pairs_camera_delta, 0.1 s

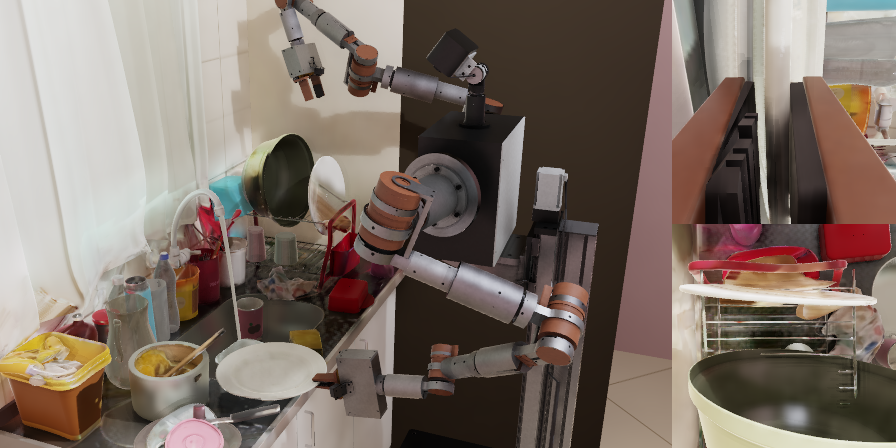R -64 -381 2190, 31 94 16, -38 27 -88, 71. L -35 353 1680, -89 4 45, -17 -95 -26, 6. Camera 953, 0 -94 -34

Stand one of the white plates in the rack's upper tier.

R: position x=+0 y=+0 z=+0 grip=+1 | L: position x=+0 y=-5 z=-1 rotation rx=-0.1 ry=-0.1 rz=+0.0 grip=-6
